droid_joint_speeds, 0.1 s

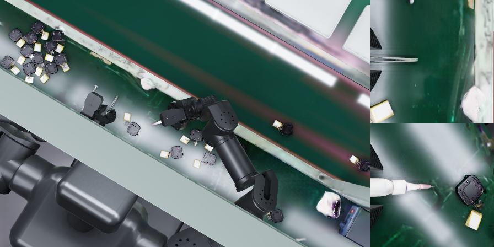R joints -46 -35 78 -90 10 2 73, 314 -24 18, -30 28 -91, 67 74 0, 47. L joints -2 70 -66 -135 84 5 63, 214 197 20, 37 0 -93, 0 -100 0, 28. Camera 260 -113 1507, 4 3 -100, 50 -86 0

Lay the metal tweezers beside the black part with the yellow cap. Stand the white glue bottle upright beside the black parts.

[-0.01, 0.00, 0.16, -0.63, 0.54, 0.89, 0.06, 0.55, 0.05, 0.16, 0.00, -0.27, 0.01, -0.06, 0.13, 0.73]
